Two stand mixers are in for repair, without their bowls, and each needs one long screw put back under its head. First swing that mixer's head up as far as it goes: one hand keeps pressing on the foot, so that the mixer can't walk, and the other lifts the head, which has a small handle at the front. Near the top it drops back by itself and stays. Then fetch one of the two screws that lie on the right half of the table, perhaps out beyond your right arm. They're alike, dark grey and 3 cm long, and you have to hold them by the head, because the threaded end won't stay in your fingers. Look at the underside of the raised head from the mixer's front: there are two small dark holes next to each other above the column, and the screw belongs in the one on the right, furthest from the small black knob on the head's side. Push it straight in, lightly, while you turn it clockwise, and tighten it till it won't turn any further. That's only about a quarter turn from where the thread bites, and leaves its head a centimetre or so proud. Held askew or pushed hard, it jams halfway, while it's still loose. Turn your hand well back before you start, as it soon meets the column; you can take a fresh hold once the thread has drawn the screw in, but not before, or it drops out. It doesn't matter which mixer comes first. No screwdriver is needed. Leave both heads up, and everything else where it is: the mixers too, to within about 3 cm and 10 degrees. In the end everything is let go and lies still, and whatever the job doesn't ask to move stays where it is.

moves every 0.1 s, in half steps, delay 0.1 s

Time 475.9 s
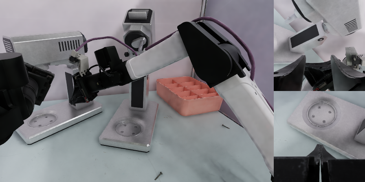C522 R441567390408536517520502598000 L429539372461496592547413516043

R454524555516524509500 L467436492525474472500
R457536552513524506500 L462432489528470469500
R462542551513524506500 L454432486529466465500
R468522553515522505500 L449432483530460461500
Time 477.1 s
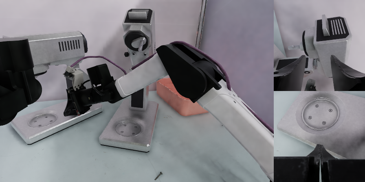C522 R432580392408533521525508596000 L414531366425500567508401509043

R498492535517514499500 L482462490519484485500
R503498526511512497500 L482460490519484485500
R507504519507508496500 L482460490519484487500
R505504510503506497500 L484462489518484489500
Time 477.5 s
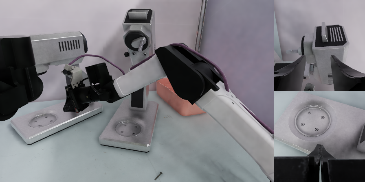C522 R431578396409530528530501596000 L411530365421501561502400505043

R503504505 L488466492517488493500
L493466494514492494500
L497468497512496495500
R501502496 L498468499512498495500
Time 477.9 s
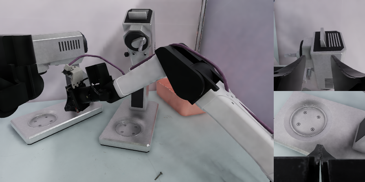C522 R432578398410531531532499595000 L410529364418502557499400502043

R501502496 L499468502511498497500
R501502496 L499468502511500497500
L500470500509500497500
L501480498507500498500
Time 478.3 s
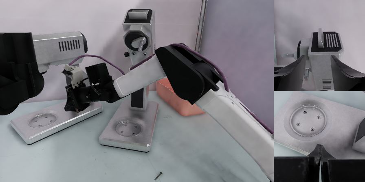C522 R432578398410531531532499595000 L409527364417501556498400500043

L501486498
L500496500
hold
hold
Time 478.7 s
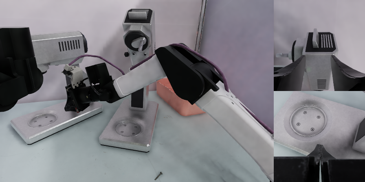C522 R432578398410531531532499595000 L409525364417501556497400497043

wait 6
R501502498 L499502504
R501506498 L498502508
R500514500 L494504515
R500522500 L487506521
R500530500 L480510532
R500540500 L476514539
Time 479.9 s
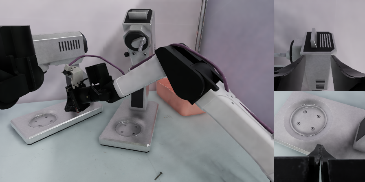C522 R432578398410531531532500595000 L409524365417500556497400496043

R500546500498500499500 L470512543
R502550501 L470510543
R504548499497500497500 L472508544
R505546497497500497500 L475506543
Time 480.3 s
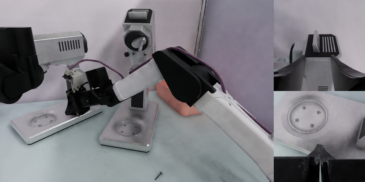C522 R432583397410533530532500595000 L406525371417501555497400498043

R507544496495500494500 L473508542
R510546495496500493500 L471508541
R512550493494500492500 L472506540
R515556492493500489500 L473504536
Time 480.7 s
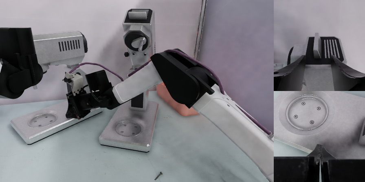C522 R432586397411534530532501595000 L402526376417501555497400499043

R517560491491500489500 L479502527
R517560491491500487500 L484504520
R518564489491500487500 L487504515
R520568487489500486500 L490504512
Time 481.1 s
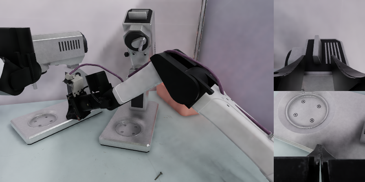C522 R432587397411535530532501595000 L400526379417501556497400499043

R522574488488500484500 L489504509
R523578486488500484500 L489504507
R524582484487500481500 L489504507
R525584485487500481500 L490504505
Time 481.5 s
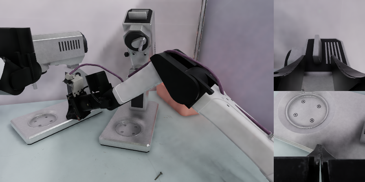C522 R432587397411535530532501595000 L400526380417501556497400499043

R525584485487500481500 L490504505
R525584485487500481500 L495500503
R525584485487500481500
R525584485487500481500
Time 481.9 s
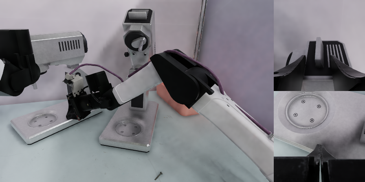C522 R432587397411535530532501595000 L399527381417501556497400498043

R525582485487500481500
R525582485487500481500
R524580484487500481500
R524580484487500481500
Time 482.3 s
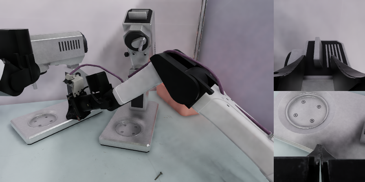C522 R432587397411534530532501595000 L399527381417501556497400497043

R524580484485500481500
R525580485485500481500 L500502500500500500460
R525580487485500481500 L500502500500502500460
R524580484485500481500 L500502500500502500469
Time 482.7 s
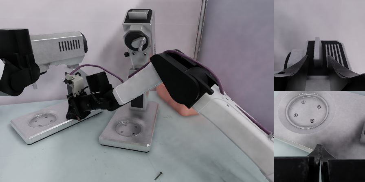C522 R432587397411533530532501595000 L399527381417501556497400497023

R524580484485500481500 L500500500499502502487
R524580484485500481500 L500500500499502502486
R524580484485500481500 L500502500499502502486
R524580484485500481500 L501476496510502501490
R522580482485500481500 L501450490521502500490
R524580484485500481500 L502426486532502499490
R524580484485500481500 L503402482542502498490
R524580484485500481500 L501402482542502498490
R524580484485500481500 L502404480540502497490
R524580484485500479500 L502404480540502497490
R524580484485500479500 L504404480540502499490
R524580484485500481500 L502404480540502499490
R523578486487500481500 L502404480540500499490
R523578486487500481500 L500406479540500497490
R524580484487500481500 L502406478540500499490
R524580484485500481500 L498406479540500499490
R524580484485500481500 L498408479540500499490
R524580484485500479500 L498410479539498497490
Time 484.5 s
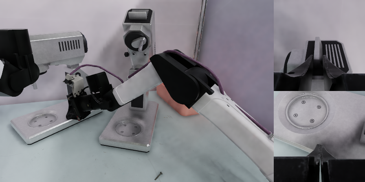C522 R432587397411533530532501595000 L399527381418501557497400497014

R524580484485500479500 L498412479539498497490
R524580484485500479500 L498414479539496497490
R523578486487500481500 L498414479539496497490
R523578486487502481500 L498414479539496497490
R523578486487502481500 L498414479539496497490
R525580487485500481500 L498414479539496497490
R525580485485500479500 L499412481536496498490
R525580485485500479500 L500410485534496500490
R524580484485500479500 L504406493526496504490
R523578486485500481500 L506402500519496508490
R523578486485500481500 L514392510509494513490
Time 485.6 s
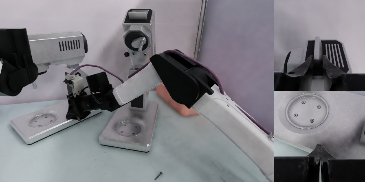C522 R432587397411533530532501595000 L399526381419500558498400498014

R523578486485500481500 L519388520499494518490
R522578483487500481500 L524386530489494524490
R522578483487500481500 L529392536484494525490
R522578483487500481500 L532402541479494527490
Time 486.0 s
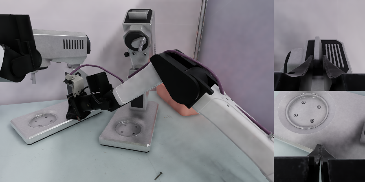C522 R432587397411533530532501595000 L402519384419499559507401508014

R525580487485500479500 L533410543477492527490
R525580485485500479500 L534420546477490529490
R525580487485500479500 L536430548475490528490
R523578486485500481500 L537438551475490528490
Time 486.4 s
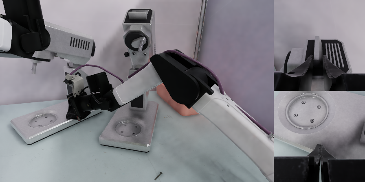C522 R432587397411533530532501595000 L407509390420498561521405524014

R523578486485500481500 L538446553473490527490
R522578483487500481500 L540456556473492527490
R522578483487500481500 L540464556472492525490
R522578483487500481500 L540474556472494525490
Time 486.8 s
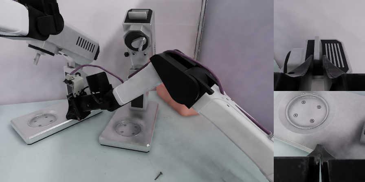C522 R432587397411533530532501595000 L414501398421496561533413537014

R525580487485500479500 L541482558470494524490
R525580487485500479500 L541494560467494526490
R524580484485500479500 L542504563467494526490
R524578484485500481500 L542518563465496525490
